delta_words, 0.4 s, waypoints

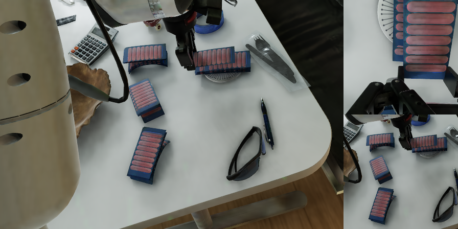R -122 660 657, 0 100 -1, -9 -1 -100, 56. Camera 717, -21 78 59, 97 25 0

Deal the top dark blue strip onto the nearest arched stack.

R left 55 up 19 near 119 tipaway 3 ccw 32 tipright 3 close 12
